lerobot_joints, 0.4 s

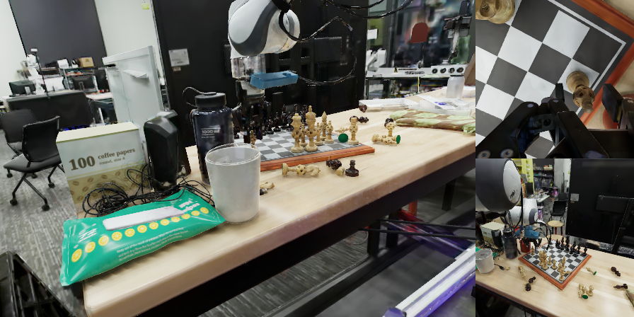R joints 11 12 5 -117 -1 130 6, 565 158 69, 0 0 -100, -18 98 0, 44. Camera -70 576 275, 82 -47 -33, -52 -85 -8
{"j1.pos": 11.1, "j2.pos": 12.3, "j3.pos": 4.6, "j4.pos": -116.8, "j5.pos": -1.2, "j6.pos": 129.7, "j7.pos": 5.7, "grip.pos": 50}

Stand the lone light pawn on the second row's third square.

{"j1.pos": 10.4, "j2.pos": 8.9, "j3.pos": 4.4, "j4.pos": -112.6, "j5.pos": -1.3, "j6.pos": 120.6, "j7.pos": 2.5, "grip.pos": 51}
